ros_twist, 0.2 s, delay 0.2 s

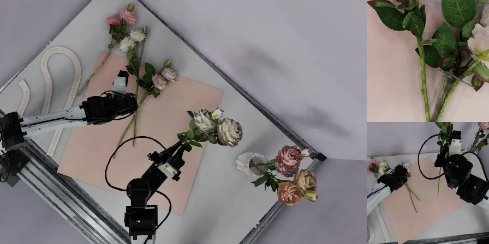R 468 -110 400, 99 1 -13, 1 98 21, 12. L 477 159 97, 50 9 -86, 50 -84 20, 31. Camera 460 -122 1350, 6 5 -100, 66 -75 0

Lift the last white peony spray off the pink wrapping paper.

right_twist: {linear: {x: 0.020, y: -0.066, z: 0.081}, angular: {x: 0.06, y: -0.28, z: -0.07}}
right_gripper: {position: 0.000}
left_twist: {linear: {x: 0.031, y: -0.035, z: -0.008}, angular: {x: -0.04, y: 0.09, z: 0.09}}
left_gripper: {position: 0.030}
